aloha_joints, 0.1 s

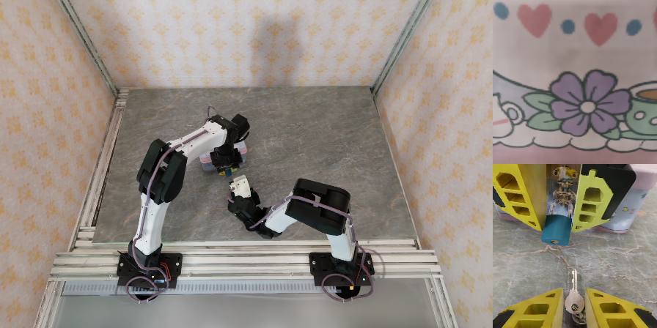R joints 68 113 38 41 44 19, 262 27 27, 87 29 -41, 35 -93 9, 13. L joints -33 123 97 -66 2 -52, 323 66 43, -4 0 -100, 27 -96 -2, 23. Camera -169 3 955, 49 -1 -87, -1 -100 0
[-0.572, 2.140, 1.693, -1.150, 0.029, -0.900, 0.25, 1.181, 1.981, 0.670, 0.721, 0.765, 0.337, 0.14]

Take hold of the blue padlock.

[-0.572, 2.140, 1.693, -1.150, 0.029, -0.900, 0.13, 1.002, 1.809, 0.494, 0.807, 0.441, 0.143, 0.10]
